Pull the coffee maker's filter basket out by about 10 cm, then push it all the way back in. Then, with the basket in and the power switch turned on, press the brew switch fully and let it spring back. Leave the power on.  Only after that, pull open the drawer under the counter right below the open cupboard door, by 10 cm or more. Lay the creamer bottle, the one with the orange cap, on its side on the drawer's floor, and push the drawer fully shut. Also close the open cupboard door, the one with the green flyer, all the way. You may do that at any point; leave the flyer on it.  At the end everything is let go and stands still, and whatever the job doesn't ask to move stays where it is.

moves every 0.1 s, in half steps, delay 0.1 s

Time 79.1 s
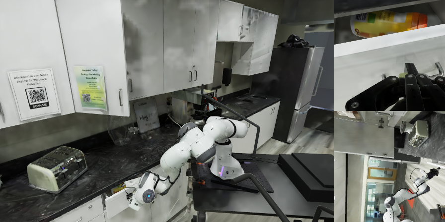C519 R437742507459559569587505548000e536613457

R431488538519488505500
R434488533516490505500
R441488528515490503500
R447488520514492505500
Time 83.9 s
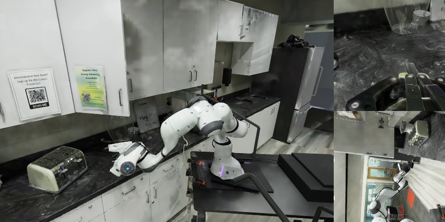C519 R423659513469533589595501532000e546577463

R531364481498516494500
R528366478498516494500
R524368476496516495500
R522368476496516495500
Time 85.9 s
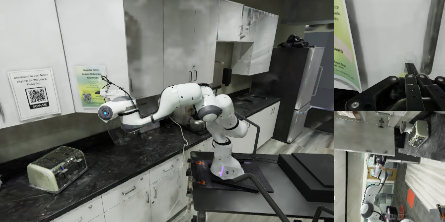C519 R424586532494519598600506505000e547564474

R502524473
R502522473
R503520478
R505516486
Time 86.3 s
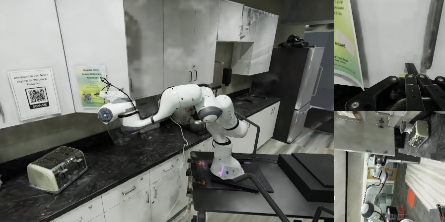C519 R424588529493518598600505506000e547565473

R505512496
R505508504
R503504508
R503502508
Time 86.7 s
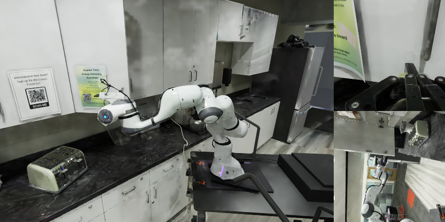C519 R424589528493519598600505506000e548565473

R502500506
R501498504
R501498504
hold
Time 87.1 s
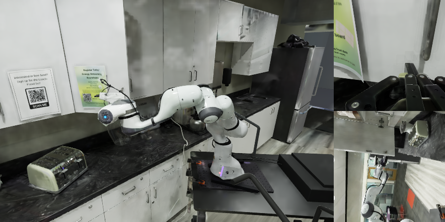C519 R424589529493519598600505506000e548565473

hold
hold
hold
hold
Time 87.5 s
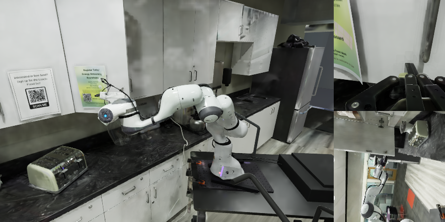C519 R425589529493520598600505506000e548564473

R498502497
R498502497
R500506503
R500510510500496500500
R502514516500494500500
R504516522501492502500
R507512525501492502500
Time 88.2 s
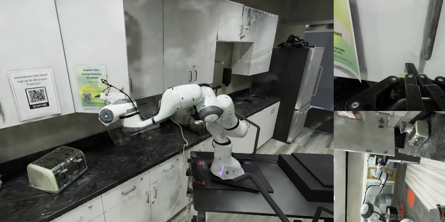C519 R425591531492521597600503507000e549563474

R507510525502494503500
R508512529504492505500
R507514532503492508500
R509510544503490508500
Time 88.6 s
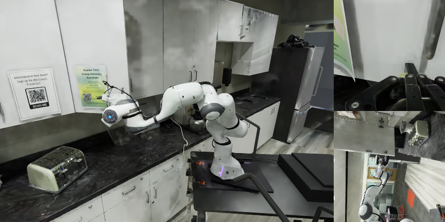C519 R425594534489521597599501511000e551561475

R510504555502488506500
R509498574502484506500
R509496587502482506500
R506498599501480504500
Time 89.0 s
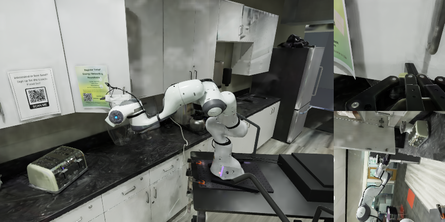C519 R425595542482519597598501518000e554556478

R504498603499478506500
R501498590498480504500
R496498586498480504500
R490496586498480504500
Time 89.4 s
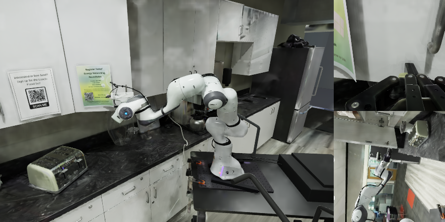C519 R425595557473519594596500528000e557551485

R486494584499480506500
R480492592499480506500
R475492598501480504500
R472488598502480506500
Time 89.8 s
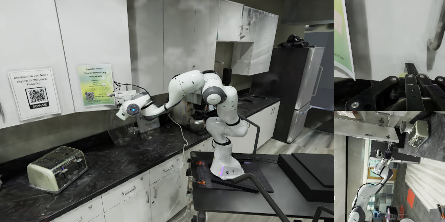C519 R422596568463520591592500538000e558548491

R466486600502480506500
R460484599502480506500
R462482585504482505500
R456478577506484505500
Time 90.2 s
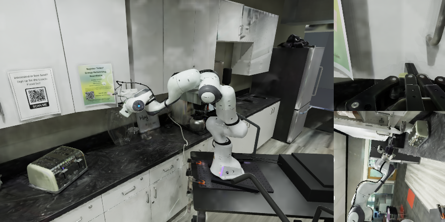C519 R419598581453522586588501548000e555548496

R453474567508486507500
R450476556509488505500
R456478544509492505500
R457480539512492506500
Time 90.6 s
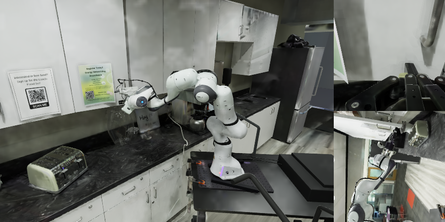C519 R415597589447523582584501554000e552549499

R457480533512494506500
R459482532509494505500
R462482532509494505500
R466484528509496505500
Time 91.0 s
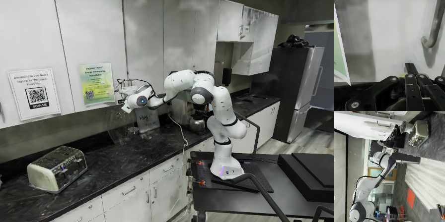C519 R412597592445522580583501556000e548551500

R468484527508496504500
R468486527508496504500
R465486527508496504500
R470486523508496504500
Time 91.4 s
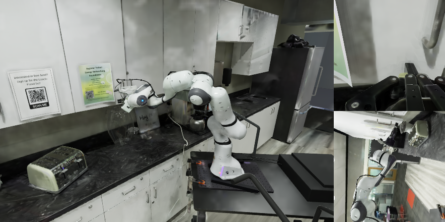C519 R411597594443522579581502558000e546552501

R473486521510498503500
R477486516508498504500
R478488514508498504500
R480488513508498504500
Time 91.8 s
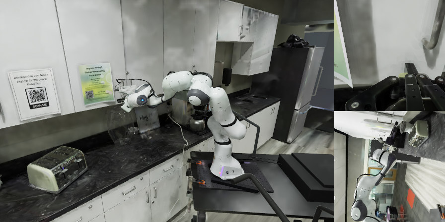C519 R410596595442522579581501559000e545553501

R480488513508500504500
R481490512507500502500
R486494508
R491496505
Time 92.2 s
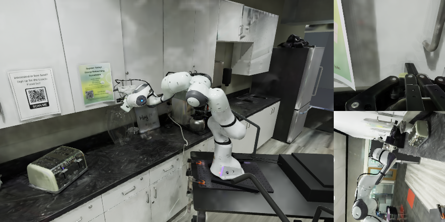C519 R408595597442519579581500559000e543554501

R496498501
hold
R503498498
R504500499
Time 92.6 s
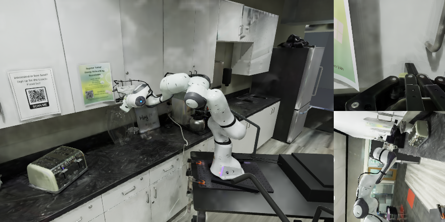C519 R407595597442517579581500559000e542556501

R504500499
R504500499
R504500499
R504500499
R504500499
R504500499
R503500500
R502500503
R501502504
R499502506
R496502505
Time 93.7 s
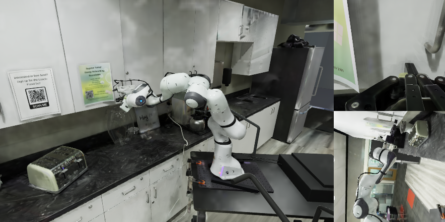C519 R407595597442518579581501559000e542555501

R495502506
R492502506
R491500507
R491500505
